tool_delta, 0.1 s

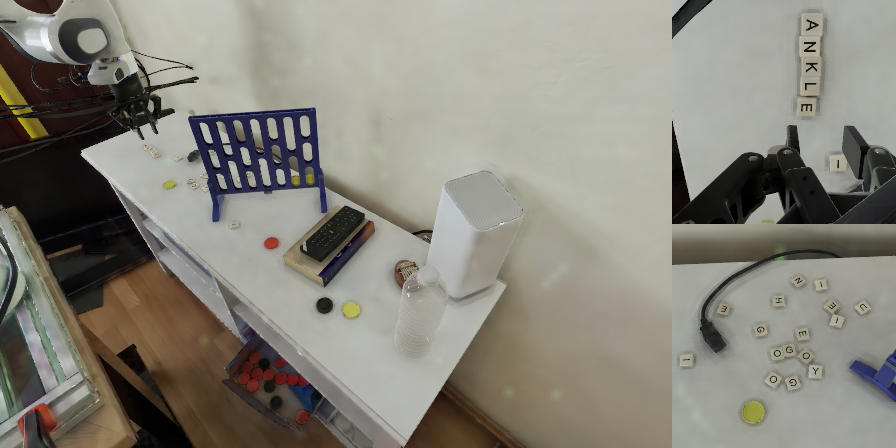R -558 490 897, 1 100 -1, 70 0 71, 38. Camera 569, -2 70 72, 100 3 0

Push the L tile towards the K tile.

R499499497500500500500
